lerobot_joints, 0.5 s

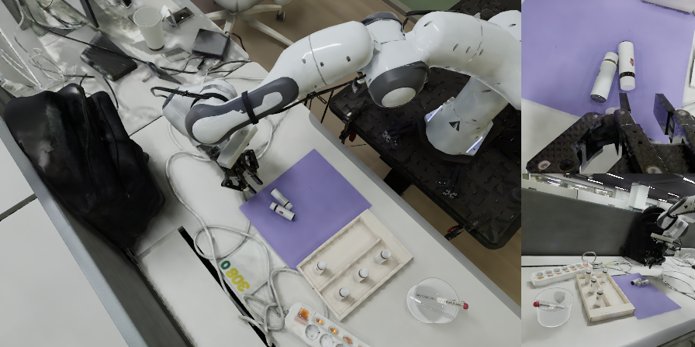R joints -34 69 -1 -49 27 81 31, 579 -258 96, -22 67 -71, 95 31 -1, 30. Camera 847 67 1041, -29 -33 -90, -76 65 1
{"j1.pos": -34.1, "j2.pos": 68.8, "j3.pos": -1.1, "j4.pos": -49.5, "j5.pos": 26.9, "j6.pos": 80.8, "j7.pos": 31.2, "grip.pos": 34}

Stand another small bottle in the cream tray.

{"j1.pos": -31.8, "j2.pos": 63.0, "j3.pos": -0.8, "j4.pos": -65.3, "j5.pos": 27.7, "j6.pos": 91.2, "j7.pos": 28.3, "grip.pos": 34}
